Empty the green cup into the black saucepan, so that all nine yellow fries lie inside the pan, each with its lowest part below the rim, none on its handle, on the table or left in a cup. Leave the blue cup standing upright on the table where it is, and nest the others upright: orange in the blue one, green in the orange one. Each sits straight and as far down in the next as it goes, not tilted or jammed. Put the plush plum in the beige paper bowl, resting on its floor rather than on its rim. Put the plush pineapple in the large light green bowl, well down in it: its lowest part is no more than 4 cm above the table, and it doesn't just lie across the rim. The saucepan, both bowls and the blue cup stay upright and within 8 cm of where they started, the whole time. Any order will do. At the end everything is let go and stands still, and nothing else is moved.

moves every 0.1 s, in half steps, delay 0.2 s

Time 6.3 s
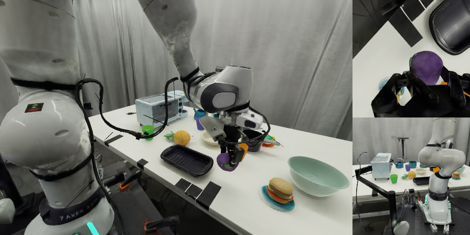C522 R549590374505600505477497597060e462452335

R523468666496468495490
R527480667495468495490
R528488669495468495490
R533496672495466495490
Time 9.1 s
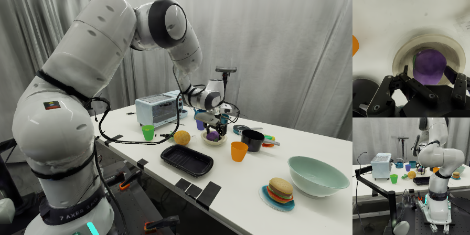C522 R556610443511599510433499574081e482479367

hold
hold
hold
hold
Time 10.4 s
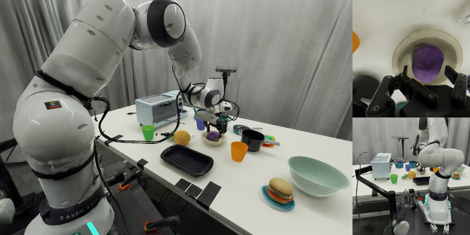C522 R557605445512599511434500575088e480477366

R534402378497516505500
R538420350498520507500
R538446335498522509500
R533464332498522509500
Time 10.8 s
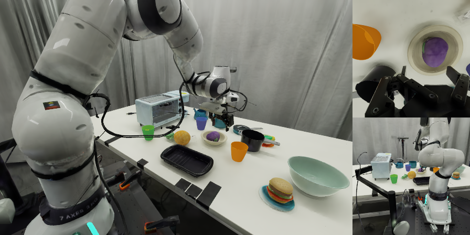C522 R566591434514599508440501580088e479471360

R525478349498518509500
R518488366500514508500
R503496401503510510500
R494500427503506510500
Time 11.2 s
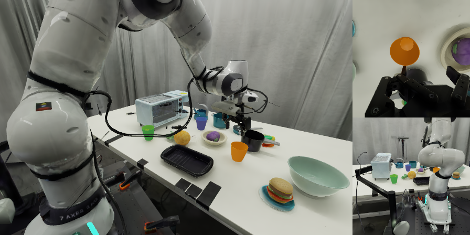C522 R576588410514599504451503587088e479467353

R484498459504500507500
R476494480504498507500
R473492493504496507500
R474490495505496505500
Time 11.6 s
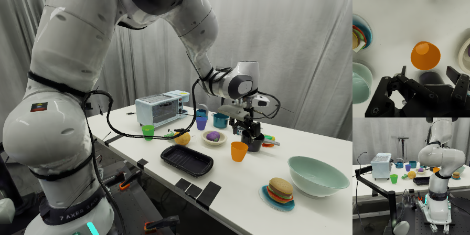C522 R579589402513599503455503589088e480466350

R474490495505496505500
R474490495505496505500
R476490496504496505500
R482490497
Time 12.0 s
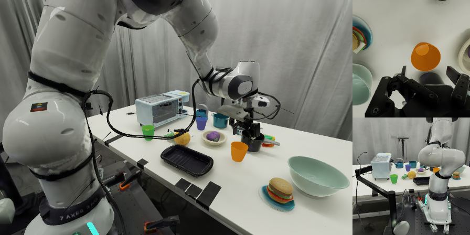C522 R578589402512599504455502589088e480465350

R489494499
R494498500
hold
hold
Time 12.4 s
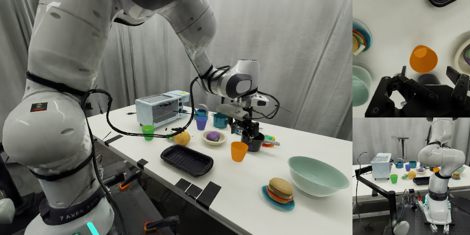C522 R575587401511599505453501588088e478464349

R504504501
R504502501
R504502501
R505502503
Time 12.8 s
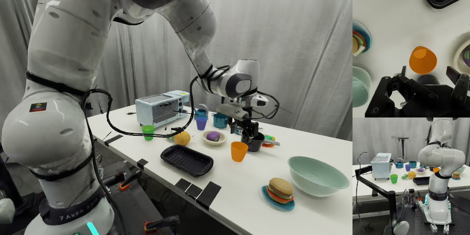C522 R575588401510599505453500588088e478464349

R505502503
R505502503
R505502503
R505502503
R505502503
R505502503
R504502501
R504502501
R504502501
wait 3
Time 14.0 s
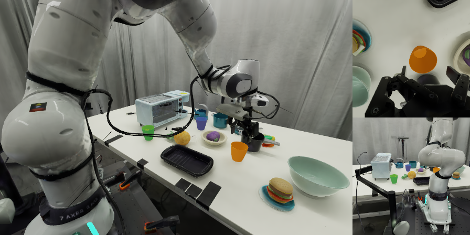C522 R575588401510599505453500588088e478464349

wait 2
R500516500
R500534500
R502546501
R505552503
